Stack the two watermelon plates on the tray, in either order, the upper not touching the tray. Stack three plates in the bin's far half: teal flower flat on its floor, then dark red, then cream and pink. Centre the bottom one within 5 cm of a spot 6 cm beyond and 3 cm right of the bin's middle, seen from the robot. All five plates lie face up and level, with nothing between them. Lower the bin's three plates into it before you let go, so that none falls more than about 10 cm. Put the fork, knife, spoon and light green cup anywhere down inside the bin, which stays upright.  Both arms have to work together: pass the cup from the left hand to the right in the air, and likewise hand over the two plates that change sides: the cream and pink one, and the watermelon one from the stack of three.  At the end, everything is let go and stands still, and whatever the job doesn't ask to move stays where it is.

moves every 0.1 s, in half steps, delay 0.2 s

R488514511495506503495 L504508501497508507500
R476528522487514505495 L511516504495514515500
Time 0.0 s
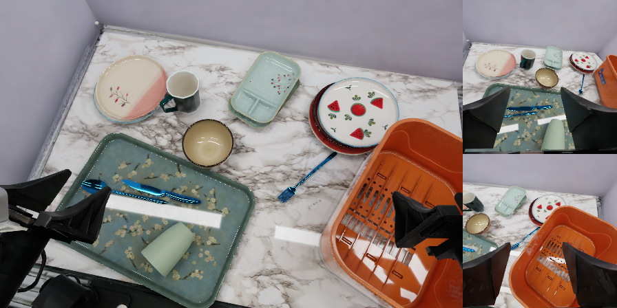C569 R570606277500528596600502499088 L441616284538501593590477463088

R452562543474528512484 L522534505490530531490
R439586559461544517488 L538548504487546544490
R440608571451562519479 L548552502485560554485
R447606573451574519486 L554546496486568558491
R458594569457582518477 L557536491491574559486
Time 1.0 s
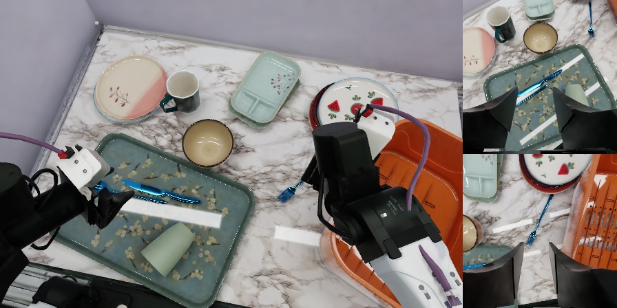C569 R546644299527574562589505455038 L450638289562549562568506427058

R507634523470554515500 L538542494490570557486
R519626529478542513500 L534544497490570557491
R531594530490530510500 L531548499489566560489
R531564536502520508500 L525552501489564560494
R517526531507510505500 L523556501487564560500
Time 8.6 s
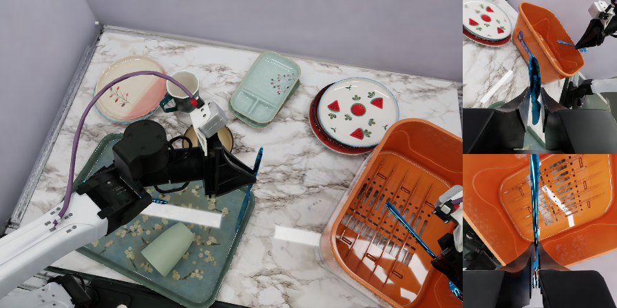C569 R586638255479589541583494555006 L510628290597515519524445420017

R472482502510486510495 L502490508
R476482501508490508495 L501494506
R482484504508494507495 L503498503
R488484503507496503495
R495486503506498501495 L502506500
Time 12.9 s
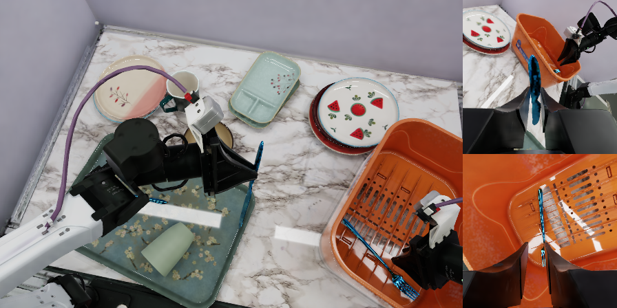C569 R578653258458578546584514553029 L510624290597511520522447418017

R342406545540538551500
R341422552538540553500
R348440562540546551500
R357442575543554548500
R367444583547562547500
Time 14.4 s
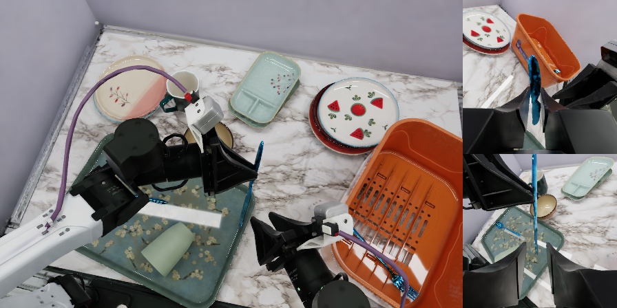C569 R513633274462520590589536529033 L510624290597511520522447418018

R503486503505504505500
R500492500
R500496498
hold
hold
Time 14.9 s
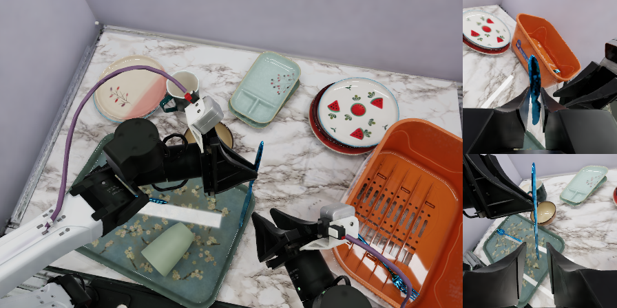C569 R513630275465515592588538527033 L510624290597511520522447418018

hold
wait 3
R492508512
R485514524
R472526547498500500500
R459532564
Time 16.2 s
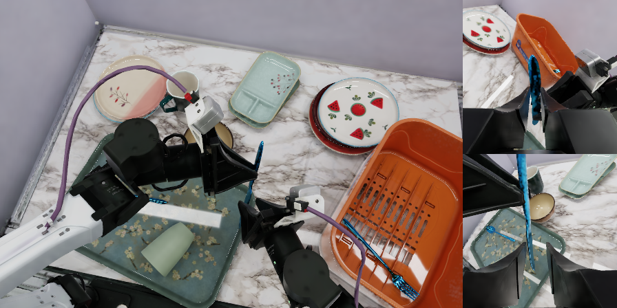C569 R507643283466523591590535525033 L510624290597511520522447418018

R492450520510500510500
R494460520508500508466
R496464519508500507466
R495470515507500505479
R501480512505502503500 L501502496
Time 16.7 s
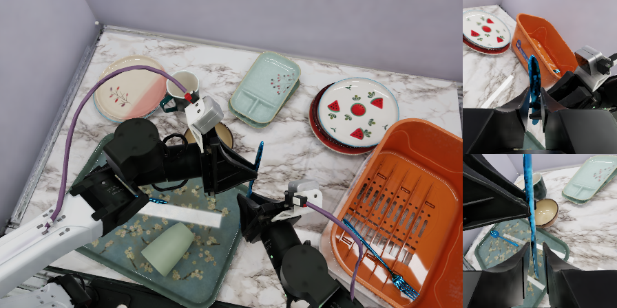C569 R505640285465519592589538526013 L510623291597511520523447418018

R498482509505500503500 L501502494500504500516
R500482508505500505500 L498504492500504500516
R499484506505500505498 L497504495498502500514
R498494500 L497506495
R510500490493498495499 L482504494
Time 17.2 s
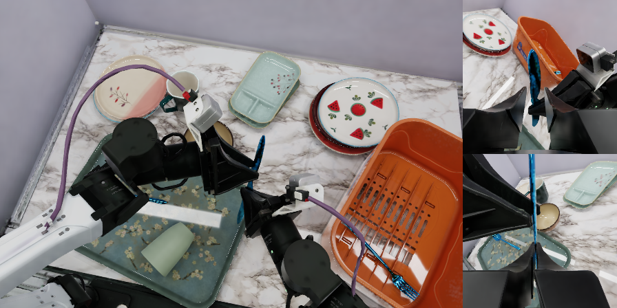C569 R505637287465516592588539527002 L510623291597510521523448418032

R524500480487496488499 L467504491
R556490465475490479499 L431504485499502504500
R585480450465486471499 L399512479500502508500
R608478433452482459499 L379538482504512526500
R617494417442474449499 L374564479506522544500
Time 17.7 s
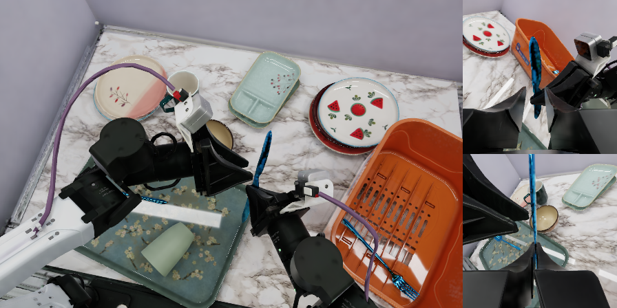C569 R509632287464519592588539526002 L505620290598508520521449417032

R620528404430468442499 L385592480507532560500
R622554393421464438499 L395604478506538566500
R624574386419462440499 L402604473507542568500
R622578383421460442499 L401616469503544571500
R622588385427458447499 L398620465501544571500
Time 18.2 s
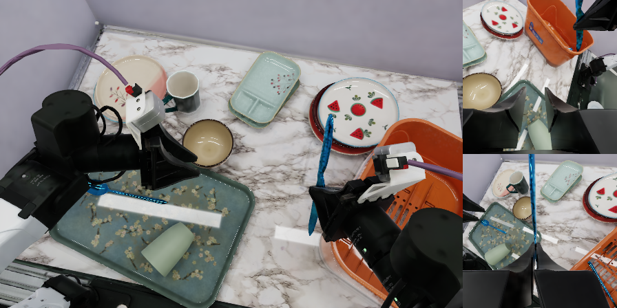C569 R535617281468544584594524523002 L483624293595527515524466409032

R620588387431454450499 L395616460501544571500
R618586394439454456499 L393608460505542571500
R613582399446452459499 L391600463508540572500
R600576406453452465499 L389596469508540572500
R591570412459454470499 L388592476508538572500
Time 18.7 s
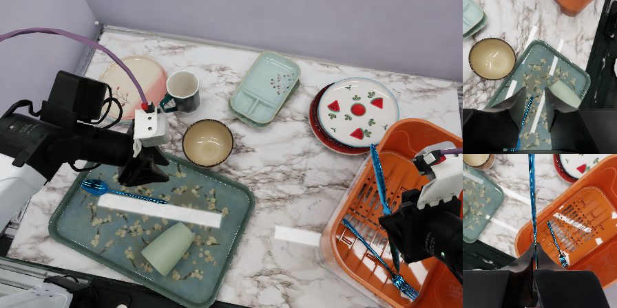C569 R564626270479576561596503528002 L468639293580561501514483402032

R564554426467458479499 L387594480508538574500
R542546439472464486499 L387594482508538574500
R512534450476472495499 L389604480508538574500
R495528458480478500499 L388620476504536575500
R485526460479486505499 L412634472500528564500
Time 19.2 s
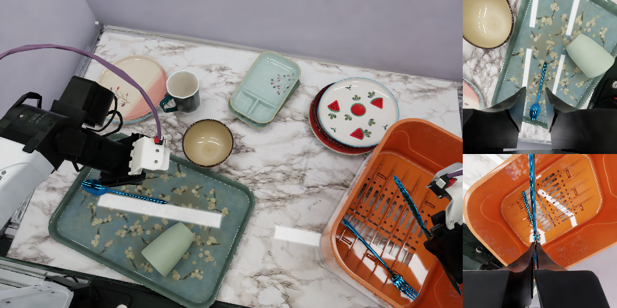C569 R583633262487587547590490543002 L452652295551586500498501400032

R484524463481490506499 L442634478499524549500
R482524463479492507499 L469614482497516533500
R482524463479494507499 L482592485497510521500
R482524465481494508499 L487558487495506513500
R485520470485496507499 L488536482494504510500
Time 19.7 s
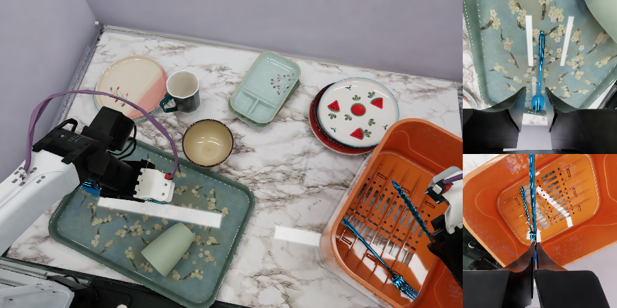C569 R583634261487588545587489548002 L441673293525597498484503401032

R489516476489498505499 L487526476490502510500
R490512484491500504499 L485526469486502511500
R494508491 L482526463484502512500
R497502497 L481526459482502512500
L481524461482502512500
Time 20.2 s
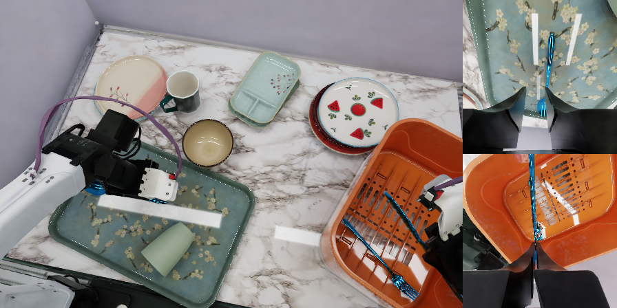C569 R582637257483591538586495551002 L442676296525597503483508402032

L488514472488502509500
L492506481491502504500
L495500489
L497500495
hold
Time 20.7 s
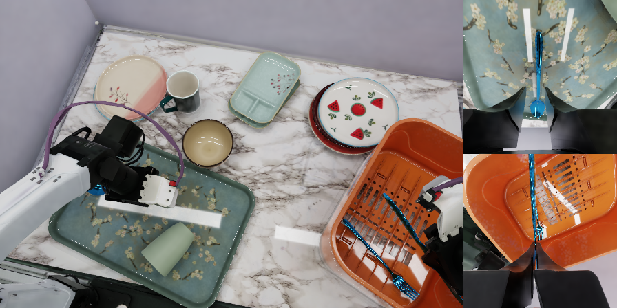C569 R581637256483591537586495551002 L440679292520598497482501402032

hold
hold
hold
R500518502498500502499 L502508502
R501538504493500506499 L502518500
R499580504486500511499 L502526500
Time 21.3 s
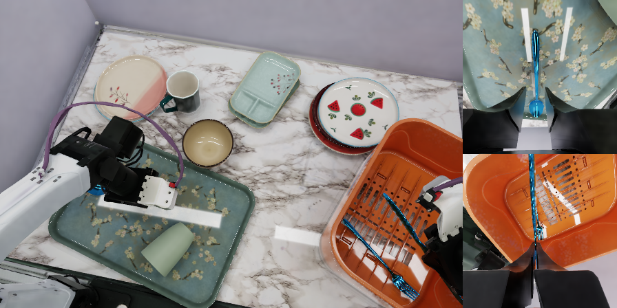C569 R581637256483591537586495551002 L439679291520598496481499402032

R500608510483500514499 L503532503502502500500
R501636512481500516499 L507530511505502497500
R503644516485500518499 L507530513507502496500
R505630521496500511499 L507530515507502496500
R508612525508500507499 L507530515505502497500
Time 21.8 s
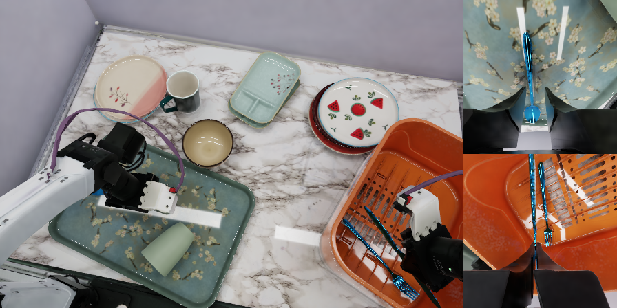C569 R580656253476595521586511550002 L439684289519598493480496402032

R506584529515498501499 L507522515505502497500
R507566531516498500499 L507512515505502497500
R509538531515498501499 L507510513505502497468
R506518527513498501499 L507510513505502497468
R505502521511498502499 L506508509503500497480
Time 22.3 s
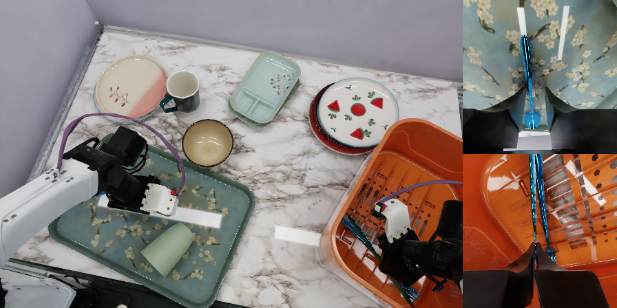C569 R580677253473595517586516548002 L439687289519598493480497402026

R501498514509498504499 L503508503502500500494
R498498509505498505499 L502508502500500500494
R497498507505498505499 L502508502500500500494
R497498505503498503525 L500506502
R499498504503498503525 L500506502
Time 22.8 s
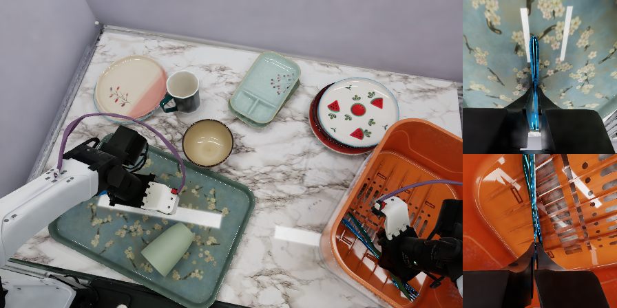C569 R581678255473594521586514549002 L439687290519598495479499402008

R500498502502498502521 L500504502
L500502502
R507480496
R510462492 L500500502
R503418493505502505500 L500498502
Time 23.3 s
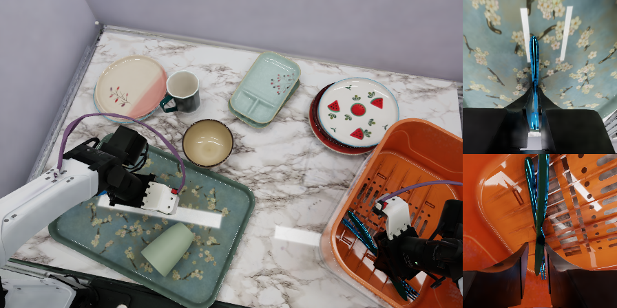C569 R581678256472593522586514550026 L439687291519598495479499402008

R494376499511506512500
R457350510524510523500 L500476502
R423342513532514534500 L504454501
R386356511534518544506 L531412503497492484494
R368364515536522549506 L561370507494484471494
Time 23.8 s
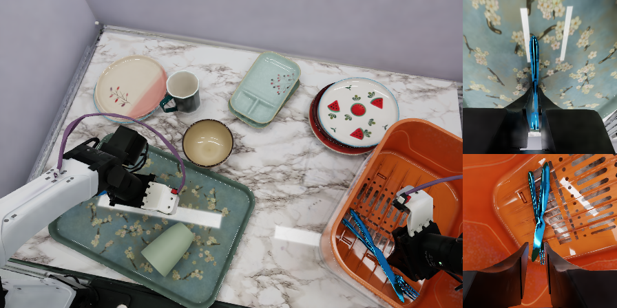C569 R581663258469589532586513549026 L439687290519598494479498402008

R352374525539524555506 L601346512491472449494
R348380534541528556500 L625344501484462436494
R344400543546530557500 L636358484474456428494
R341422548546532559500 L642366477469454425494
R341440558546536561500 L647364480468452421494
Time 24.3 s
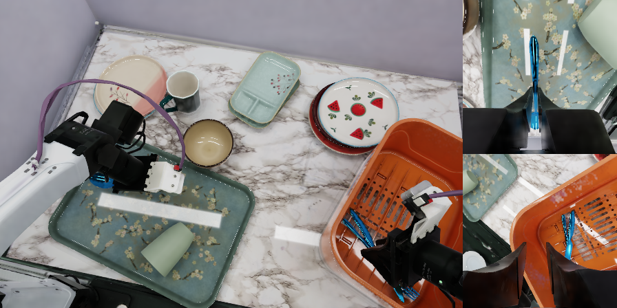C569 R558640261453568557586522545033 L451669294539592493489498401008

R350442572550542561500 L651356487470452419494
R361442584552548558500 L657346498475450413494
R373434592556554559500 L659342506477450413494
R406424586553554554500 L657344504478452411494
R436420582548552551500 L654348501476454411494
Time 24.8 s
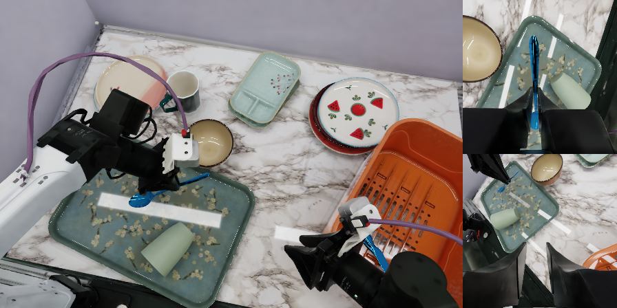C569 R523639263440540570580535548033 L475653290573568494513478403008

R480420566538544541500 L649348506476456411494
R503422549530536534500 L646338511480456410494
R511430530522526526500 L619344519489460421494
R508448519516518519500 L593352522495462431494
R505462511512512516500 L557376524500472447494
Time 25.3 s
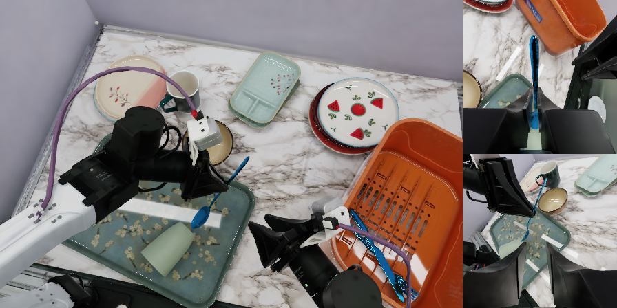C569 R511636273449519584582540541033 L500640288593535507524454414008

R502466508509510514500 L532404524504480462494
R503472505509508512500 L515428519505486474494
R503480503506506509500 L509442514506490480494
R504488501503504505500 L508448510507494484494
R502494500 L508450508507494484494
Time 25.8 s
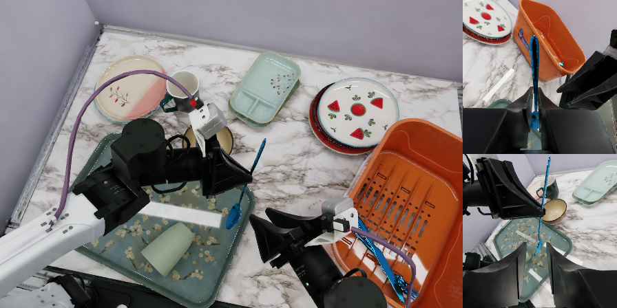C569 R512631275452511587581544539033 L509630290597518518524446419008

L505456505509496486494
R500504498 L505460503508498488494
R498506498 L504468499508500492494
R498506498 L502476498505500495494
R498506498 L500482498
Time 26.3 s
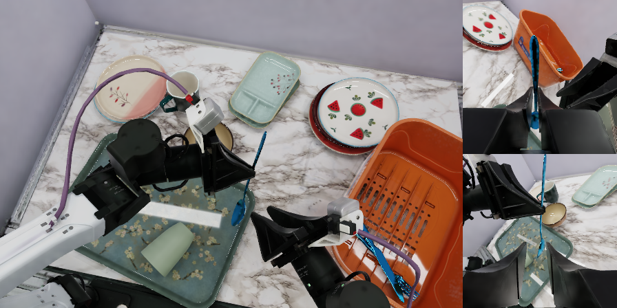C569 R512629275454509588581545538033 L510626291597512521524446419008

R500504498 L498484498
R500504498 L498486498
R500504498 L498490500
R500504498 L500494502
R500504498
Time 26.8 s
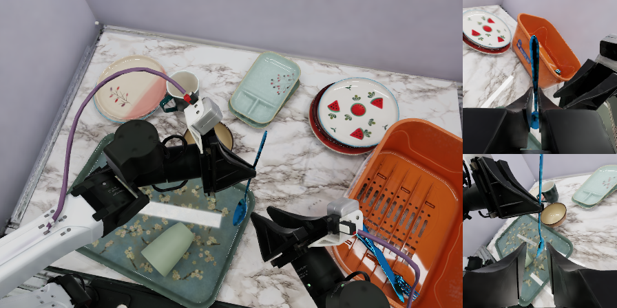C569 R512629275454509588581545538033 L510624291597510520523447419008

R500504500
hold
L500506502
L500506502
L500506500
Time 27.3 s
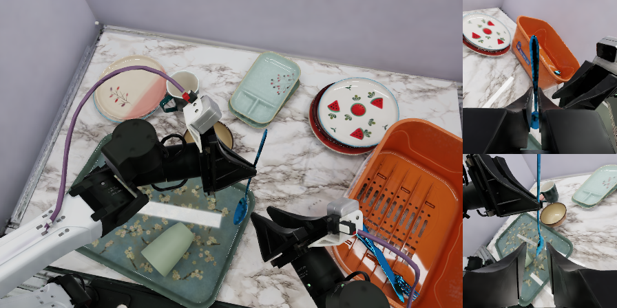C569 R512629275454509588581545538033 L510623291597509520522447418008

R492510512502500498500 L500506502
R485516524503500497500 L500506500
R469524546505500497500 L500506500
R456524561510500498500 L500506500
R455512563513500501500 L500504500
R456492561517500504500 L500506500
R469462544521500510500 L500506500
R478446531521500510500
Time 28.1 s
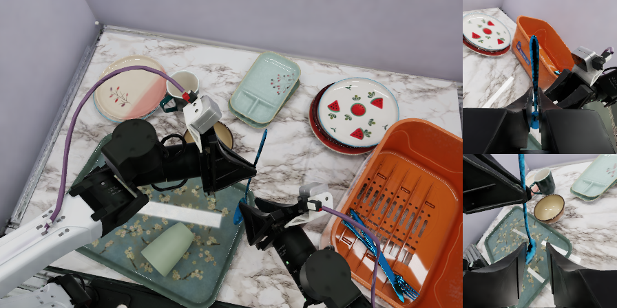C569 R507642282454517587583543536033 L510623291597510521523447418008

R486438521521500510500
R487440517518500508500
R489446517516500507467
R489450517516500507467
R491458514513500505479
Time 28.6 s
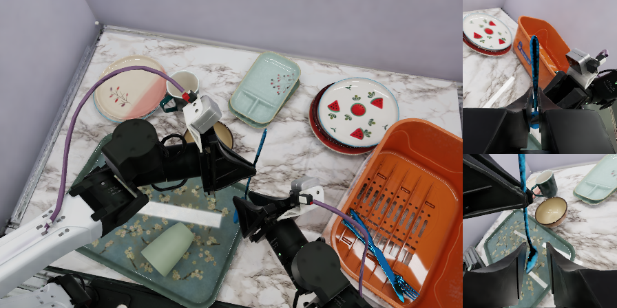C569 R504642285453514587582543537027 L510623291597510521523448418008

R494462511511500506488 L499506496
R494462510511500506489 L501506494496504501525
R493464508511500506489 L500506492496504501525
R495468505510500506492 L498508492497504503522
R500502500500500500495 L498508498
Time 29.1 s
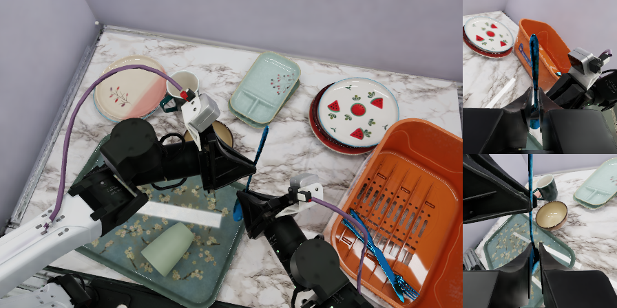C569 R504638287454510588582542539008 L510622292597509522523448418020

R516526488488498490495 L474504495
R528526479480498484495 L451500492
R554514466472494474495 L407510478499496515513
R578498454464490465495 L369522464498494529513
R602488444456488457495 L371548453493492553524
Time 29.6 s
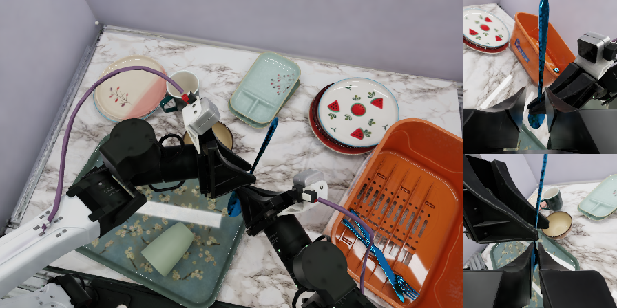C569 R503633287452506588581542542006 L507624289598511519522446419034

R613504430445484447495 L389582443489494572515
R616536415435480439495 L411618442479494591523
R620564402426476434495 L418632446479492599513
R622582393422474435495 L415630447480492603521
R626586386423472437495 L409630451482490604512
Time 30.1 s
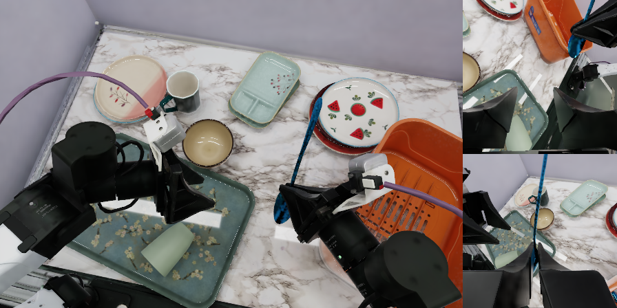C569 R523616282453524585587529540006 L489629281589539521540450423067

R624594386428470442495 L406626453485488606514
R622600387431468448495 L404618456487488605506
R618600386436468453495 L405606460488488601500
R615590389441466458495 L406596464489488599500
R609580392446466461495 L416574474493488581500
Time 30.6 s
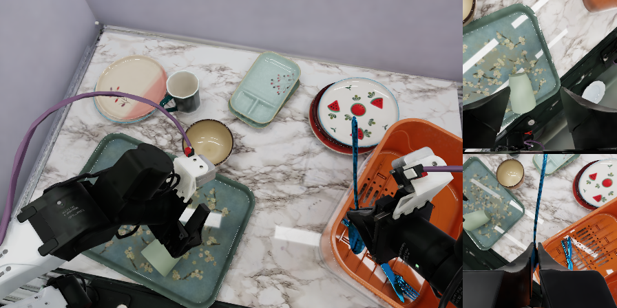C569 R550622272464562570591507540006 L479650270552584513565471429088

R608574394449466464495 L430552479496488566500
R595566401452466470495 L447524493501490543500
R587560405455468473495 L464508502504492526500
R564550418460472478495 L475498508505494515500
R545540426466478485495 L481496506505496511500
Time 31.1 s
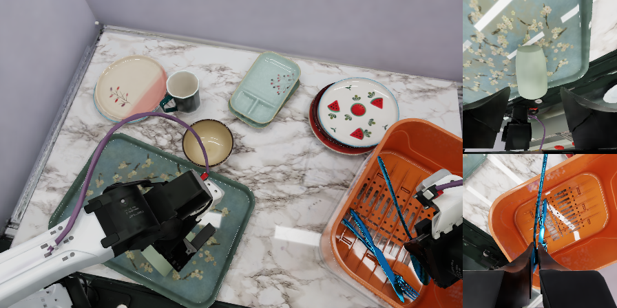C569 R575632261477583551586492550006 L469663263514599507574494433088

R517530439472484494495 L483496506504498509500
R502522446476492501495 L485498505504498509500
R489520451477496507495 L487500505504498507500
R485520452477500509495 L491500504501498506500
R484520454476502511495 L496500501
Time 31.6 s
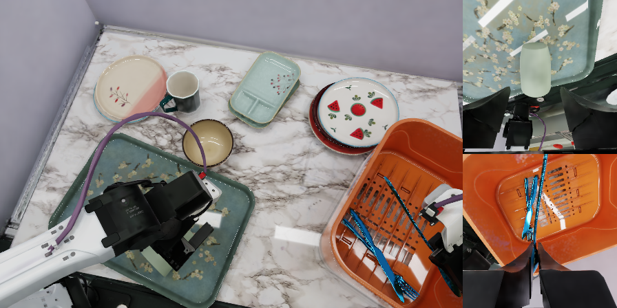C569 R584636256484589543578485560006 L467663264510599509575498434088

R484520454476504511495
R484518456478504511495
R485516462482504510495
R487512470485502507495
R489510478489502507495
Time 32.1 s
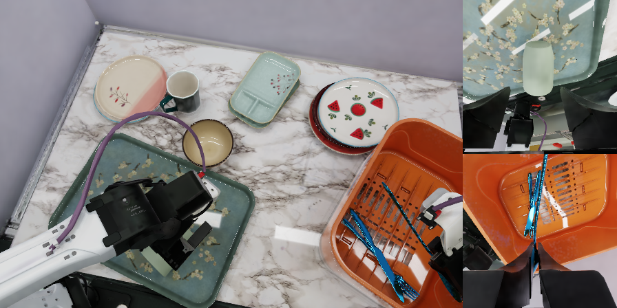C569 R584637254483590539578489561006 L466663264508599510575500434088

R491508486493500504495
R494506493
R498506498
R498504500
R498504500
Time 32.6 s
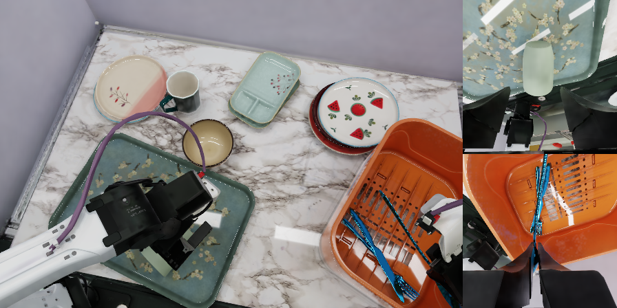C569 R583638250481592535579494561006 L466663264508599510575501434088

hold
hold
hold
hold
hold
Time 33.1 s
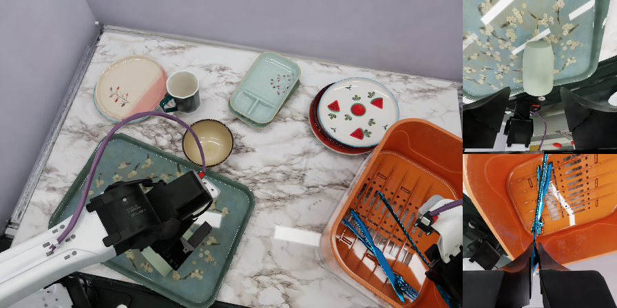C569 R583638250480592534579495561006 L466663264508599510575501434088

R501524504497498503495 L504520499500502500500
R503552503491496506495 L506540499
R503606505483492514495 L507574496502504500500
R507644511479486517495 L503606493
R507658515487486513495 L501610496
R511652522498488509495 L507600503
R510616528511492502495 L512564510505500493500
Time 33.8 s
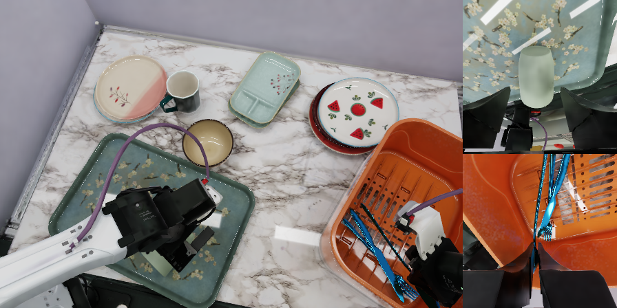C569 R581656247472594518577511563006 L466673263506599509574501433088

R514590534516494498495 L512536510505500493500
R512550534518496498495 L510516506505500495500
R511522530516496498495 L500510502
R508502525513498501521 L495510497500500500460
R504498518511498502521 L493512495500500502460
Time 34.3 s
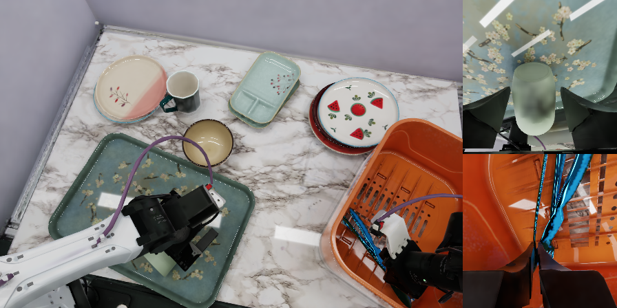C569 R582677247470594514575514565006 L468682264509599510574500433088

R501496512507498505518 L491510496498500502460
R498496511507498505500 L491510496498500502460
R503480503505498505500 L491510496498500502460
R508464500 L493510495498500502460
R509426502503506505500 L491486496
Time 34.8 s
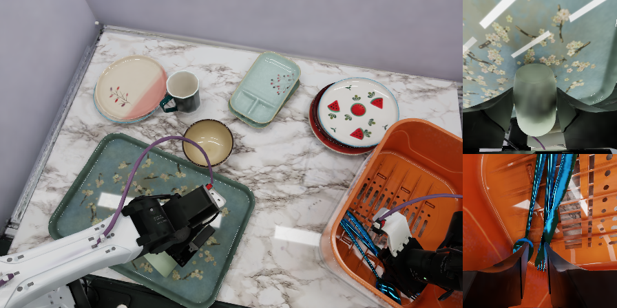C569 R583677249470594518575512565026 L468682264509599510574500433067

R504390507504512509500 L491460496
R469368519506528519500 L500414502491490498490
R435360523508542529500 L512366510487478495490
R398368521508556537505 L537356527478456484490
R376374523510562543505 L546372531469440478490
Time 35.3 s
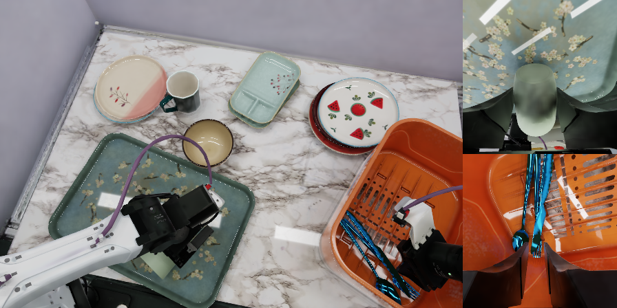C569 R586664254469591526579510561026 L468678264507599508575500434067

R362386524512568544506 L538410524455428481490
R361392529512572546500 L540438516443426484490
R361402537516576544500 L548442514442424480490
R362412545520580543500 L557436518445422475490
R365426546519584541500 L564430521446420471490
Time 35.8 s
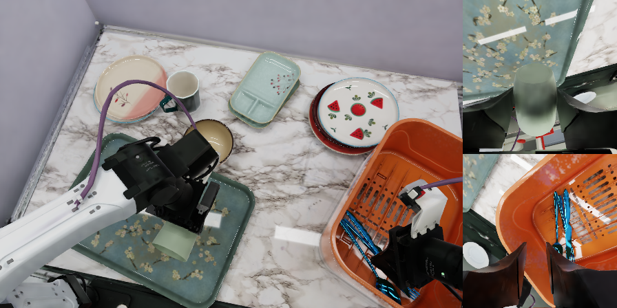C569 R563644258462582544591523535032 L478660273519598497593482467067

R374440549517590541500 L567428524446420471490
R380444557519594541500 L570428528446418469490
R384444567523600540500 L570428530446418469490
R393442571527600539500 L571426533448420469490
R401440573531602538500 L575424541452420468490
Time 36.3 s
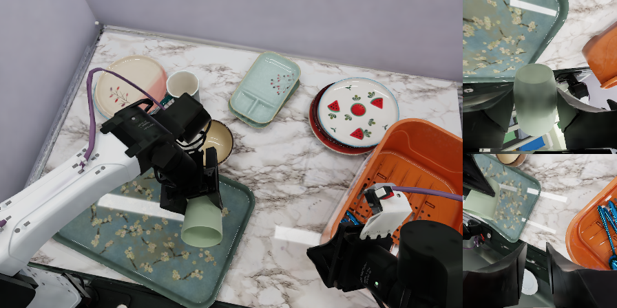C569 R533633260464571561592539509032 L488652280536592484592467521067

R432442570530592532500 L568430540461432470490
R453432566534580531500 L557436536467444472490
R484426559533560528500 L541448526479464478490
R502430547529544522500 L524458517486478483490
R508440535524530517500 L514464509493490487490
